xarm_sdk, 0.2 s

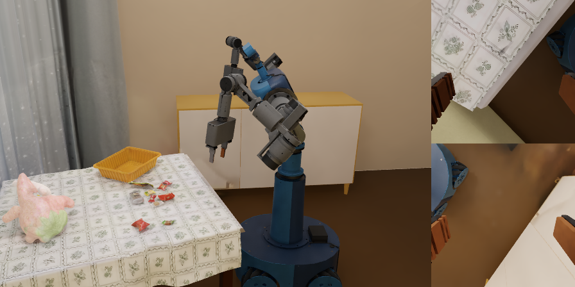R 305 -487 246, 11 1 -99, 60 -80 6, 68. L 388 500 213, 13 -3 -99, -56 -83 -5, 68. Base. Head 0 38. Camera 387 2005 818, 0 -94 -34, -100 0 0
right.set_servo_cartesian([305.5, -486.7, 245.8, 176.7, -5.5, 37.3])
right.set_gripper_position(850)
left.set_servo_cartesian([388.0, 500.3, 213.3, -177.1, -6.8, -34.6])
left.set_gripper_position(850)
base.move(0.0, 0.0, 0.0)
head.move(0.0, 38.4)

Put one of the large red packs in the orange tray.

right.set_servo_cartesian([305.3, -486.6, 245.8, 176.7, -5.5, 37.3])
left.set_servo_cartesian([388.0, 500.1, 213.2, -177.1, -6.8, -34.6])
base.move(9.9, 0.4, -0.8)
